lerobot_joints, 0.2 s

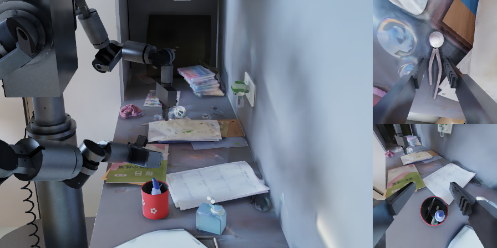R joints 122 -31 9 108 -15 0 -119, 349 -263 205, 46 76 -46, 86 -51 0, 50. L joints -108 -71 124 -81 -28 89 -49, 391 467 22, -6 -2 -100, 35 -94 0, 27. Camera 387 -1431 818, 5 91 -40, 100 -5 0
{"right_j1.pos": 122.0, "right_j2.pos": -31.1, "right_j3.pos": 8.8, "right_j4.pos": 108.4, "right_j5.pos": -15.4, "right_j6.pos": 0.3, "right_j7.pos": -119.1, "right_grip.pos": 64, "left_j1.pos": -108.0, "left_j2.pos": -70.6, "left_j3.pos": 123.9, "left_j4.pos": -81.4, "left_j5.pos": -28.1, "left_j6.pos": 89.1, "left_j7.pos": -48.8, "left_grip.pos": 35}

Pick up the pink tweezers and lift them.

{"right_j1.pos": 122.0, "right_j2.pos": -31.1, "right_j3.pos": 8.8, "right_j4.pos": 108.4, "right_j5.pos": -15.4, "right_j6.pos": 0.3, "right_j7.pos": -119.1, "right_grip.pos": 64, "left_j1.pos": -107.9, "left_j2.pos": -70.6, "left_j3.pos": 124.0, "left_j4.pos": -81.2, "left_j5.pos": -28.0, "left_j6.pos": 88.8, "left_j7.pos": -48.5, "left_grip.pos": 33}
